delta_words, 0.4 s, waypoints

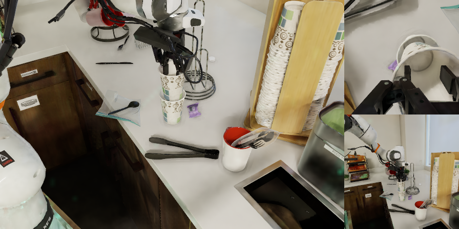R -1 580 847, 0 100 -1, -81 1 58, 47. Camera 768, 0 66 75, 100 0 0

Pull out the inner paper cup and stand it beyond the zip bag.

R left 33 up 53 away 47 tipaway 1 cw 9
